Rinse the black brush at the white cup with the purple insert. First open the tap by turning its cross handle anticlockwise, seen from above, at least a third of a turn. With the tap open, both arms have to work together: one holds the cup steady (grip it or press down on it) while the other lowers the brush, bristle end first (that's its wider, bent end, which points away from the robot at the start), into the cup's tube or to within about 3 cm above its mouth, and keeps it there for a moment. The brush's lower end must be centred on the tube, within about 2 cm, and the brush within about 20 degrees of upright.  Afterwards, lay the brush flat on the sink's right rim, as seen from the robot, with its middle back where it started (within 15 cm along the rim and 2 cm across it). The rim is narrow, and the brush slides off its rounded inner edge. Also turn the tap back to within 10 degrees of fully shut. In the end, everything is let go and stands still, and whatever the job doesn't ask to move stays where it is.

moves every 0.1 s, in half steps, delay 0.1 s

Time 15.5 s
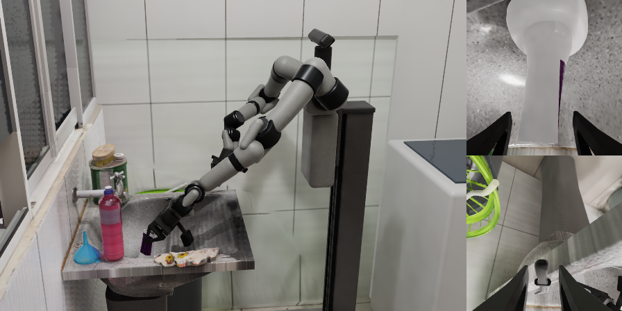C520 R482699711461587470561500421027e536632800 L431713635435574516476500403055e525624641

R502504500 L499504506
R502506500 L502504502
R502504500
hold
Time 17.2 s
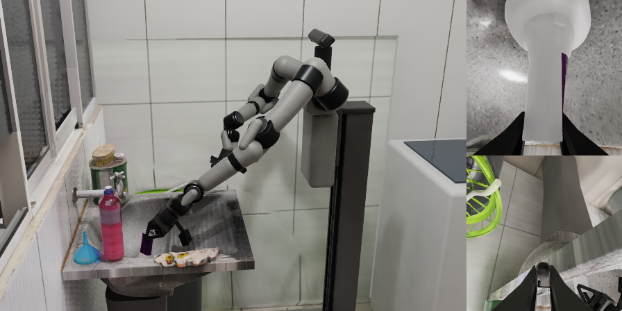C520 R481700712461587470560500420010e536632800 L430713636434573516475499403029e524624642

L500502500500500500494
L500502500500500500494
L502502500500500500494
L502502500500500500504
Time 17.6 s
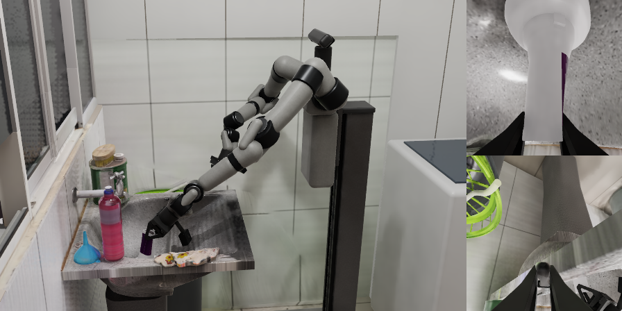C520 R481700712461587470560500420010e536632800 L430713636434573516476500403029e524624642

hold
hold
R500474496498504498500
R501448494496506496500
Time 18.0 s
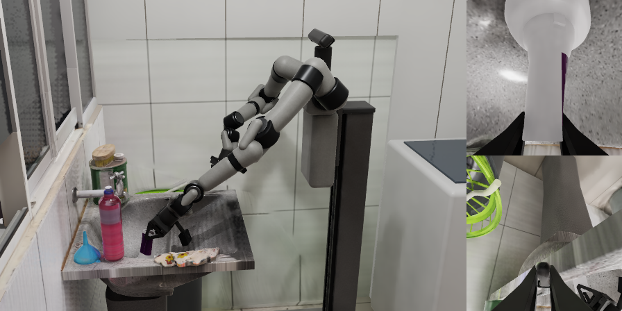C520 R482700712461587471560499420010e536632800 L430713636434573516475499403029e524624642

R496436479489514489500
R483434474487522486500
R486446466484526480500
R488450462482526480500
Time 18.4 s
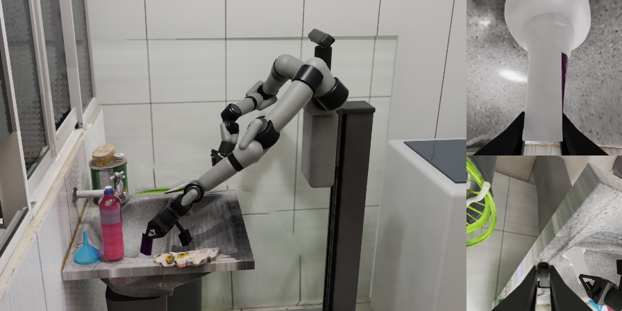C520 R484690707468589468550487414010e534629800 L430713636434573516475499403029e524624642

R484452466484528480500e479480490
R488452464482528480500e479480490
R486452464484528480500
R490458465485526476500
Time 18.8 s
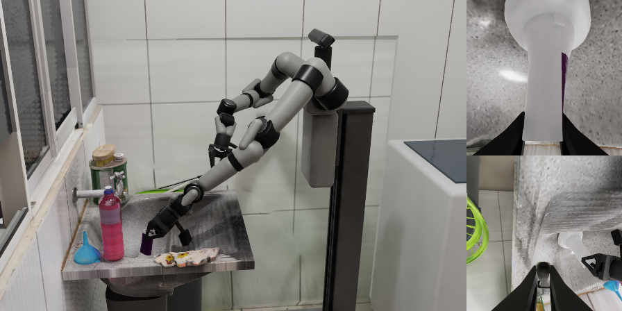C520 R482682700475589462528469409010e530627798 L430713636434573516475499403029e524624642

R484456462484526478500
R476452463482528480500
R470452460482528478500
R468454460484528478500
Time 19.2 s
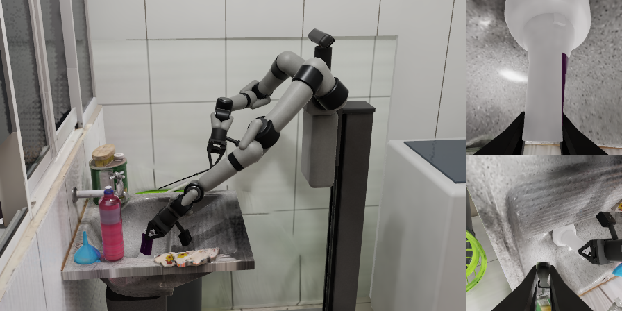C520 R480674692484588455504455411010e528628794 L430713636434573516475499403029e524624642

R465452458484526478500
R467450456482526478500
R463452457482528480500
R467452456482526480500
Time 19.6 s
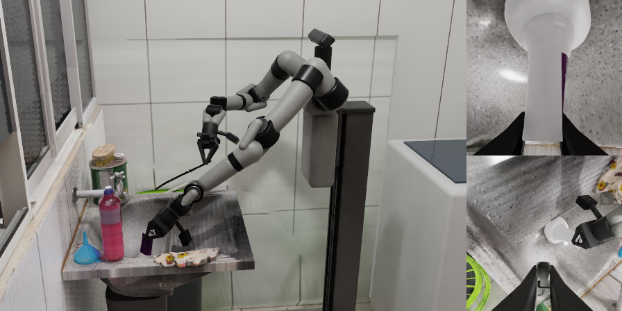C520 R475667684489585448479447418010e524631789 L430713636434573516475499403029e524624642

R465452456482526478500
R463454457483526476500
R461456457483528476500
R459456455482528478500
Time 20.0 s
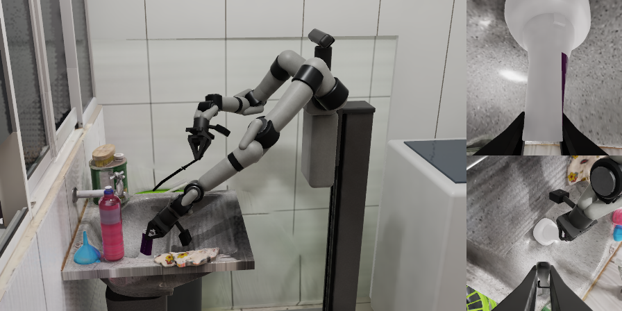C520 R468659675492580440455444431010e521635781 L430713636434573516475499403029e524624642

R459458455482526478500
R457458455482526478500
R457460457482526478500
R457460455482526478500
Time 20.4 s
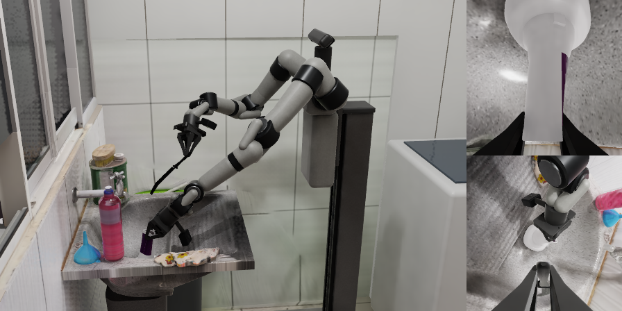C520 R461654668492574433436445446010e518637773 L430713636434573516475499403029e524624642

R455460455480526478500
R453460452480526478500
R455464457480526478500
R457468457480526478500
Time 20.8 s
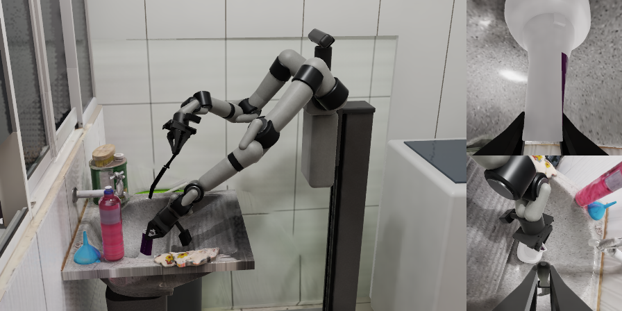C520 R451648658491567426417454469010e515639761 L430713636434573516475499403029e524624642

R458474461480528478500
R460482461481528476500
R460488465481526476500
R459494467481526476500
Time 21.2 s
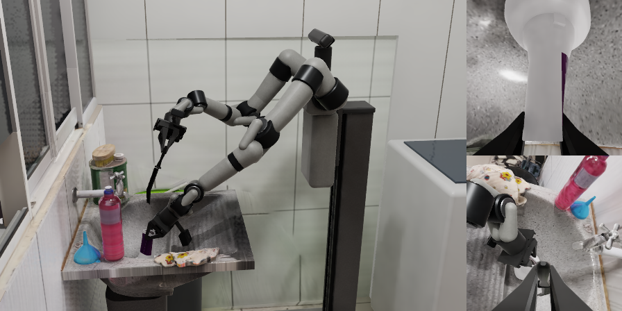C520 R443645651486559420406466491010e513639749 L430713636434573516475499403029e524624642

R461498469481528476500
R463500468481528476500
R463506470481526476500
R467508472483524476500
